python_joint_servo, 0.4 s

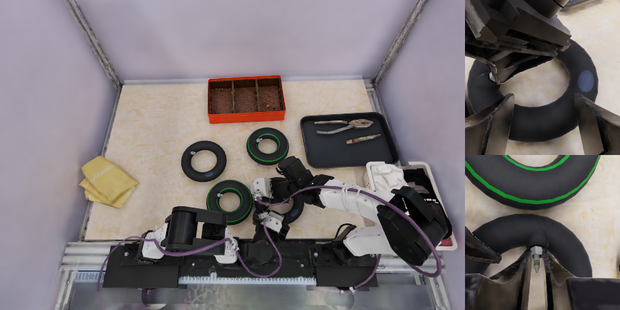R joints 42 75 30 -7 -25 -50, 187 -71 51, 11 69 -71, 97 8 23, 12. L joints -94 123 41 70 -65 -12, 126 -100 54, 88 -47 -10, -47 -88 2, 65. Camera -160 10 979, 48 4 -88, 1 -100 -4
right.servo_j([0.735, 1.310, 0.526, -0.129, -0.441, -0.875])
right.gripper.move(0.012)
left.servo_j([-1.645, 2.147, 0.708, 1.223, -1.137, -0.205])
left.gripper.move(0.065)

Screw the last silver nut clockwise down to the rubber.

right.servo_j([0.564, 1.470, 0.653, -0.214, -0.588, -0.096])
right.gripper.move(0.000)
left.servo_j([-1.646, 2.172, 0.679, 1.152, -1.109, -0.215])
